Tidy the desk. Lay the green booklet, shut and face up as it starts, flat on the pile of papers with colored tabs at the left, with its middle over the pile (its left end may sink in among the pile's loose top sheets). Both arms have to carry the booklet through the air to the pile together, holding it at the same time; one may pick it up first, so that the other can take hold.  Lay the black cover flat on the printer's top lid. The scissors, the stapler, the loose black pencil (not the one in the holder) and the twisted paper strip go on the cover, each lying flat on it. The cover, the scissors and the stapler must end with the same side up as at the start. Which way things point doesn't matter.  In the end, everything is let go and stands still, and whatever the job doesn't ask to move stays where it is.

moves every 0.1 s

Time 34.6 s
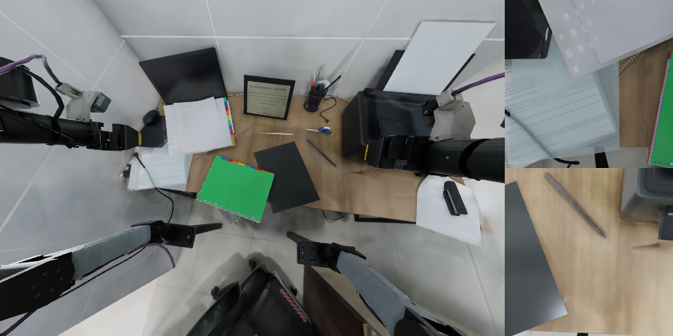C570 R576579284504587549599502490093 L402581305507590544599498488093

R488507506498495497460 L500509503497501494471
R476514511495489494460 L500517506495503488471
R473517513494488493476 L501521508494504485485
R474519514495488490500 L504525504493505482500
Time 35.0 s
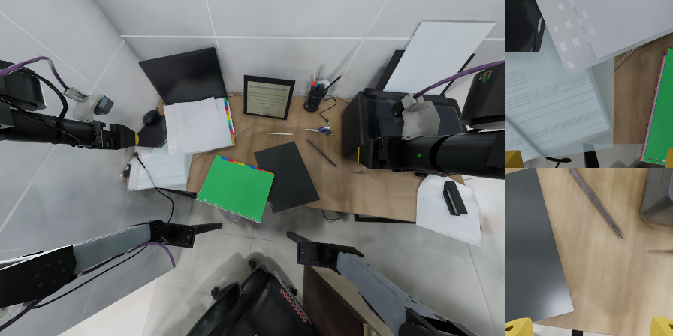C570 R568583287500589545600498503051 L400586306514591539599490490065

R475520513495489488500 L508524501495507480500
R477517511497491489500 L509520498496506481500
R476516510498491489500 L511521495496506480500
R475518508498491488500 L513522492496505479500
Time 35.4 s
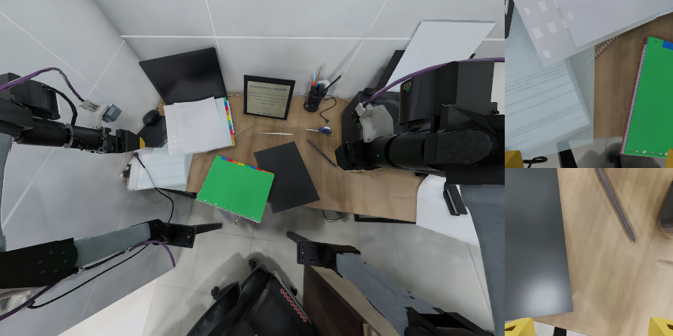C570 R559588289502591541598490517051 L400593305527591532596475490065

R476516507499491488500 L512520490497504480500
R474517505499491488500 L513520488497503479500
R474517504500491487500 L515520486497502477500
R477515503501492488500 L515517486498501479500
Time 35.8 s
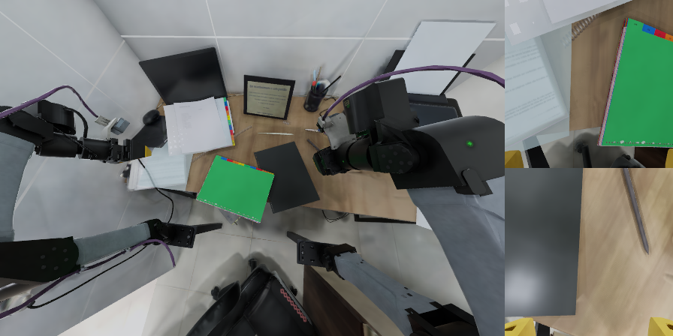C570 R547594290506592539592480534051 L402603300544586525590456493065

R475516501502491487500 L517516484498500478500
R475517499503490486500 L518514483499499477500
R477515498503491488500 L517511484499499479500
R477515496504491488500 L518509483499498479500
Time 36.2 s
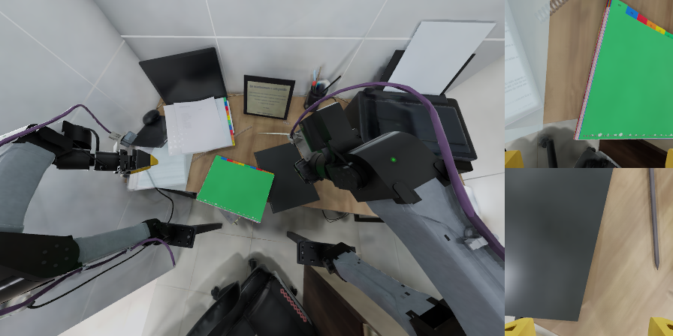C570 R537600288510591541582470548051 L404611295558579521581441499065

R476515495505490487500 L520507483500497478500
R478513495505491488500 L518506484500496479500
R477513492506490488500 L519504483500494478500
R478514491507490487500 L520503484501493477500
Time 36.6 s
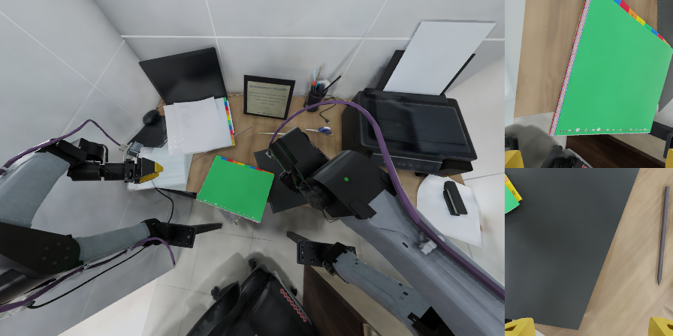C570 R527605284512589545570460559051 L408617290570569521569428507065

R482513491507492489500 L518501486501494480500
R481513489508490489500 L518499486501493480500
R481514488510490489500 L518498487501491478500
R484511489509491490500 L517497488501491480500
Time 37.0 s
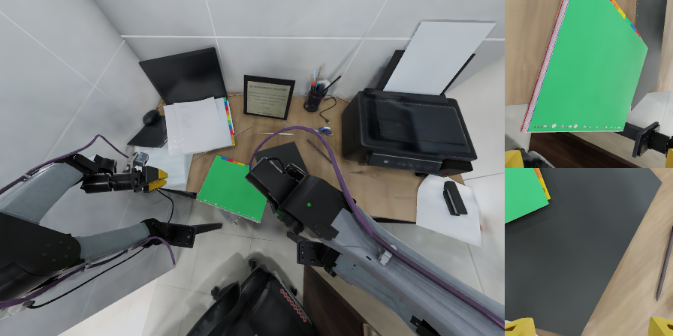C570 R519611278514585550555451568051 L412622284578558523556418515065

R483510487510490491500 L517496489500490479500
R483510486512489491500 L517496490500489478500
R488509488511492492500 L515495492500490481500
R486509484512490492500 L514495493499489480500
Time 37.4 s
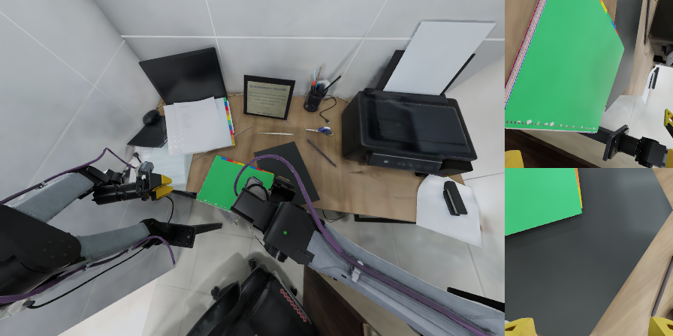C570 R512616272512581557540443572051 L416624280584546528542412521065

R486509483514489492500 L514495495498487479500
R491507487512492493500 L511494496498488481500
R490508484513489494500 L510494497499489483500
R489509483515488495500 L507493500500488484500
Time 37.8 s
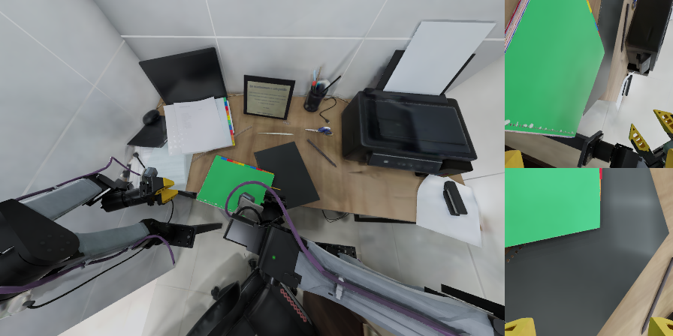C570 R507621265508575565525435572051 L419626278587536534528408527065

R495507487513491495500 L506493500500490486500
R493506483514489496500 L504491501500492490500
R491505482517488498500 L502489503501495493500
R493511476519484497500 L502489503501495493500
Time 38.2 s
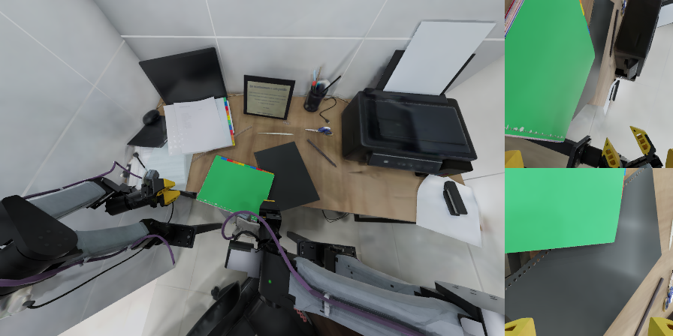C570 R504626258502570572511429569051 L419627277587532537522407528065

R492512473519482498500 L502489502500496493500
R494509476520483500500 L502489502500496494500
R494506479519485502500 L503490501499496494500
R495502487516490502500 L503492499498497494500
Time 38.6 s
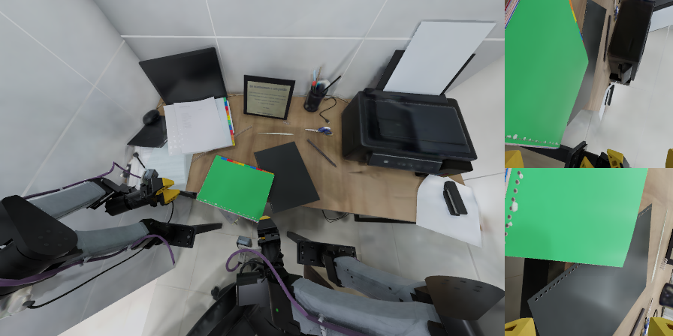C570 R502633246484559579491419558051 L419625278587529541519405526065

R497501491515492503500 L503494498497498495500
R499500492514493503500 L502495498498500497500
R501500491513492503500 L502498498
R501499494511494502500 L501499498
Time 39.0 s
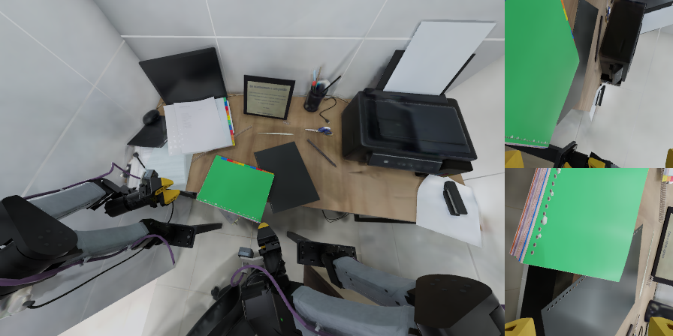C570 R501636241475552582486415550051 L420624278587527541516405528065

R501497498510496502500
R501497499509497502500
R502497498509497502500
R503498497510496502500
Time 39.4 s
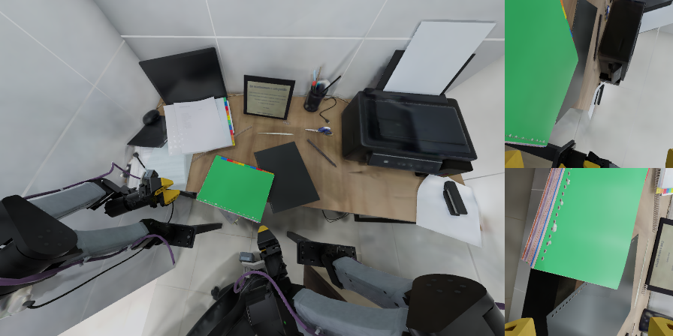C570 R500637239470549582485413547051 L420624278587526541515405528065

R503498497510496502500
R504498498509496502500
R503495501508498502500
R502494503507500502500
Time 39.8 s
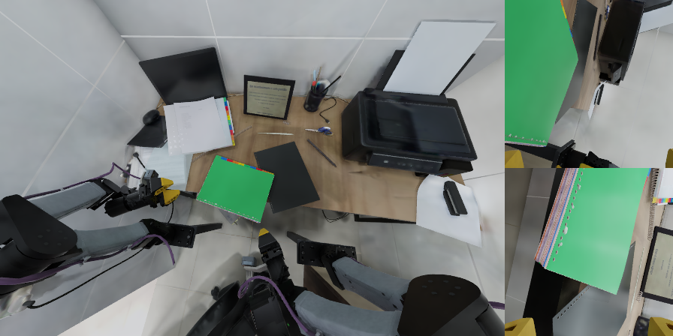C570 R501638238466546582484411543051 L420624278587526541515405528065

R502493504507501502500
R502493504506501501500
R502493504506501501500
R502493504506500501500
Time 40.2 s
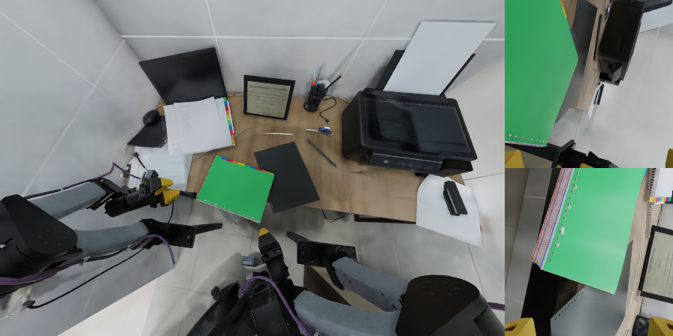C570 R501638238466545583485411542051 L420624278587526541515405528065

R502494503505500500500
R502496502504500500500
R503498502
R503499501
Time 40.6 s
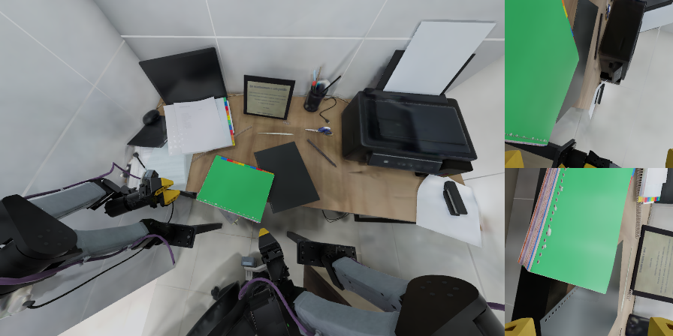C570 R500636238465541584487409539051 L420624278587526541515405528065

R503501501
R503501501
R502501501
hold
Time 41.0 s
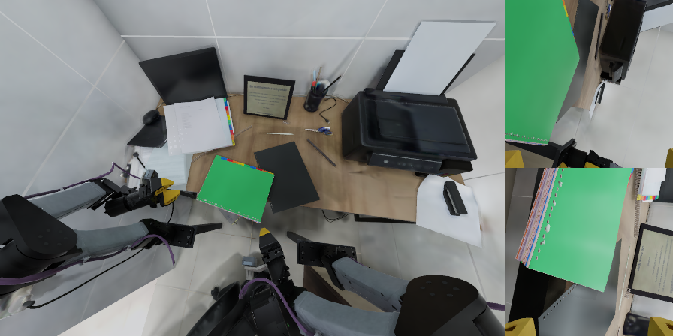C570 R501636239466541585486409538050 L420624278587527541516405528065

hold
hold
R499511501502500500500
R497522502504499501500
R495528503506499503500
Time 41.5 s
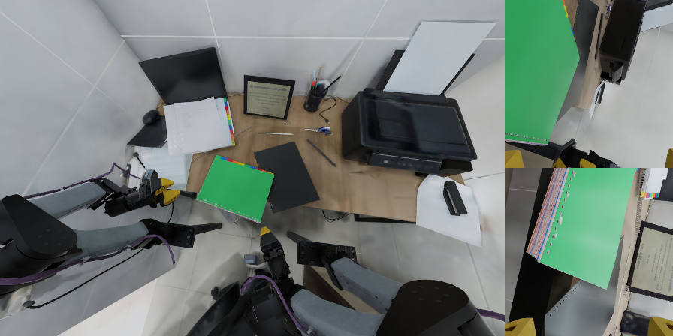C570 R503641240468539586481408535050 L420624278587527541516405528065

R490527502506498507500
R485522501505498510500
R484520500505498511500
R483517500504499512500
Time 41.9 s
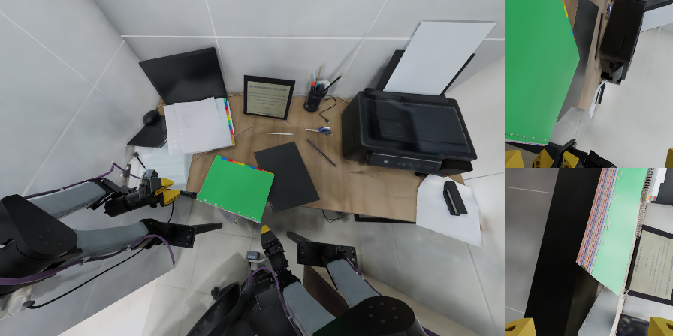C570 R503651241465533588481406528050 L420624278587527541516405528065

R484515500504499511500
R484510502503499511500
R485506505502499509500
R485501508501500508500
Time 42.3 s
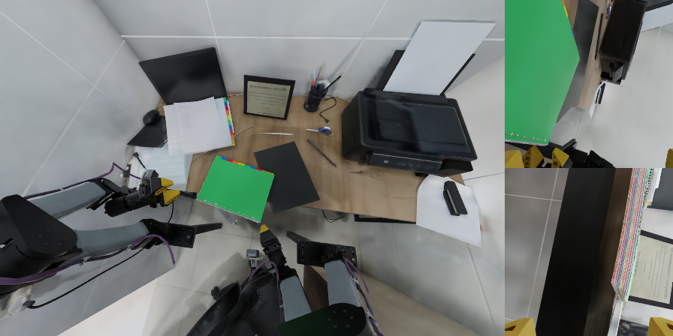C570 R501656242463528589483404523050 L420624278587527541516405528065

R484497510500500508500
R483495510499500507500
R483495511499500506500
R481496512499499506500
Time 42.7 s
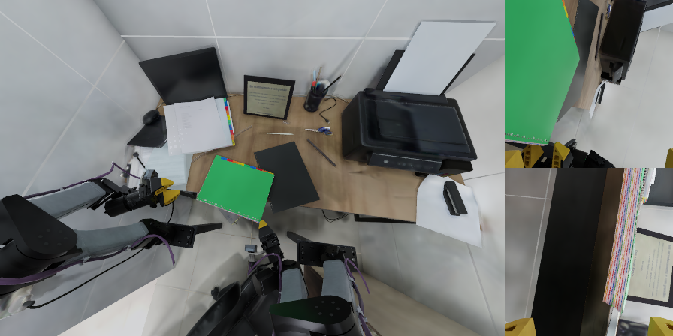C570 R500656246464526590486403522050 L420624278587527541516405528065

R481497513498498505500
R480498514497497505500
R478496512496496506500
R477496510496495506500
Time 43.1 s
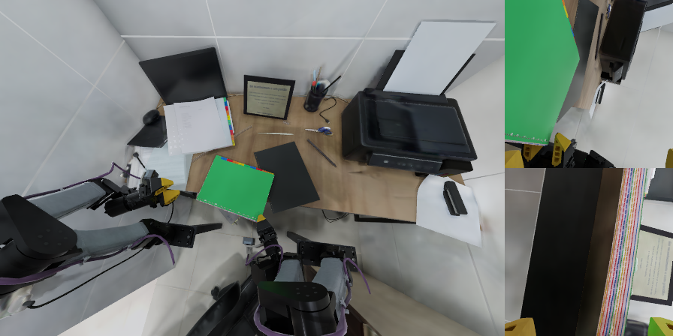C570 R498656252467525591485403521050 L420624278587527541516405528065

R480496506497495506500
R481497505497494505500
R482497505497495505500
R483497506497495505500
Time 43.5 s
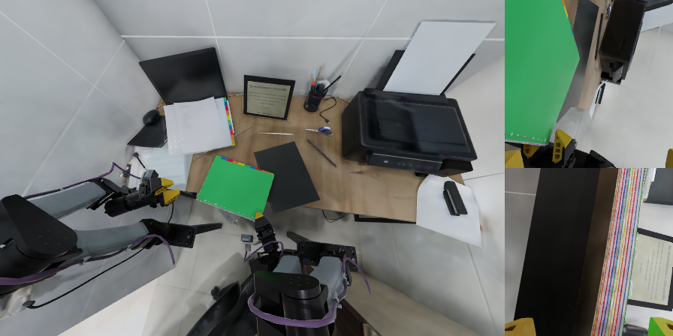C570 R497656254466525591485403521050 L420624278587527541516405528065

R483497506497495506500
R483497505497495506500
R484497502498495506500
R484496500498495506500
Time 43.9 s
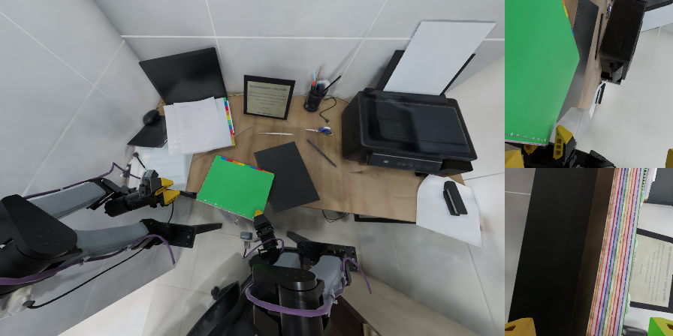C570 R496656256466526591485404522050 L420624278587527541516405528065

R485497499498495506500
R485497499497496506500
R486497499497496507500
R486497499497496506500
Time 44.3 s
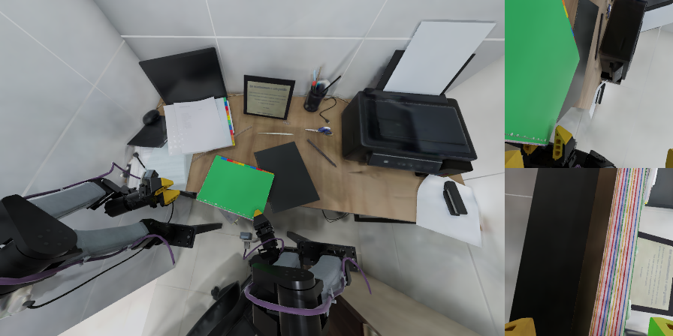C570 R495656256465526590485404522050 L420624278587527541516405528065

R488496499498497506500
R490496499499498505500
R494497500499499504500
R497498500
